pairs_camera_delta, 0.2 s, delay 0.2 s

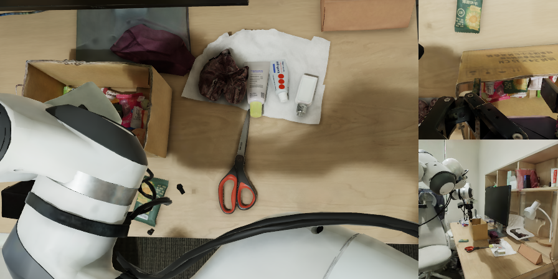R -181 15 726, 6 6 100, -99 -13 7, 73. Camera 868, -15 -17 -97

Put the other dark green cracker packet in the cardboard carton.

position x=+25 y=+48 z=+20 rotation rx=-2.5 ry=+2.5 rz=+4.9 grip=+1
